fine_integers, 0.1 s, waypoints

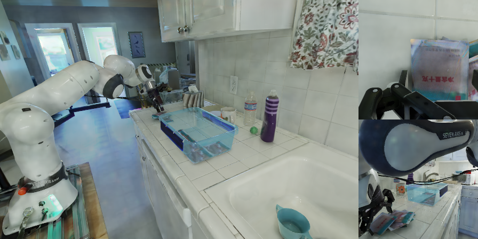R 644 367 23, 10 -46 -88, -9 -89 45, 88. Camera 156 -695 438, 47 79 -38, 84 -53 -7
64398,36745,2274,26642,-932,1602,8784

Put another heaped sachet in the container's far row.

64443,36618,2420,26611,-951,1685,8820
